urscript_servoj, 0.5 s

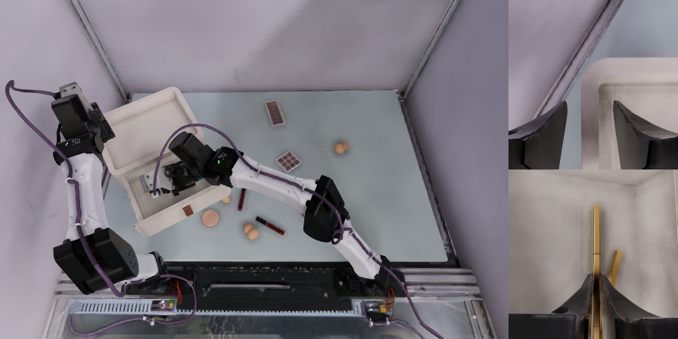R joints 65 132 128 -34 -22 -53, 237 272 188, -1 82 -57, 79 36 50, 6. L joints 23 77 75 -30 -7 -4, 355 475 271, 74 43 -51, 50 -86 0, 44. Camera -175 7 949, 51 3 -86, 1 -100 -2
servoj([1.1264, 2.3054, 2.2278, -0.5934, -0.3830, -0.9263]) # right
rq_move(237) # right
servoj([0.3934, 1.3357, 1.3068, -0.5195, -0.1252, -0.0628]) # left
rq_move(122) # left

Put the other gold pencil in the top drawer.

servoj([1.1405, 2.3041, 2.2406, -0.5766, -0.3742, -0.9128]) # right
rq_move(255) # right
